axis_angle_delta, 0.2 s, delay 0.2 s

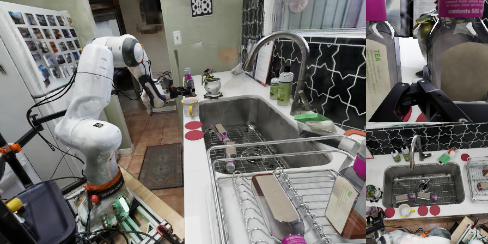R 741 210 332, 91 -40 -3, -40 -91 -1, 59. Camera -119 -617 675, 60 67 -44, 70 -71 -13

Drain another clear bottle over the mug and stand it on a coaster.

position: 0.1 0.3 0.7; rotation: -0.61 -0.73 0.30 1.9; gripper: 2.0
